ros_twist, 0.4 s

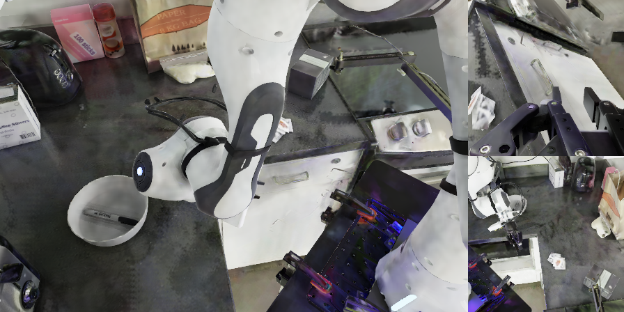R 376 -14 17, -26 -69 -68, -17 73 -67, 31. Camera 115 420 715, 40 -52 -75, -80 -61 0

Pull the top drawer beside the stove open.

twist: {linear: {x: -0.003, y: -0.086, z: -0.077}, angular: {x: -0.08, y: -0.20, z: 0.01}}
gripper: {position: 0.032}
